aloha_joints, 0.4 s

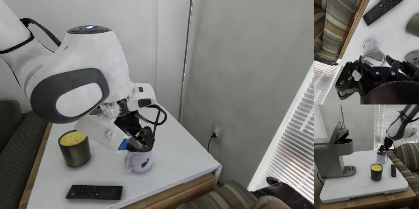R joints -5 41 0 -110 9 171 -14, 692 -59 113, 31 -1 -95, 1 100 0, 88. Camera 408 -302 442, 77 46 -45, 54 -84 5
[-0.079, 0.723, 0.006, -1.926, 0.162, 2.977, -0.240, 0.99]

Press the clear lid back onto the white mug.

[-0.085, 0.777, 0.015, -1.888, 0.164, 3.007, -0.245, 0.54]
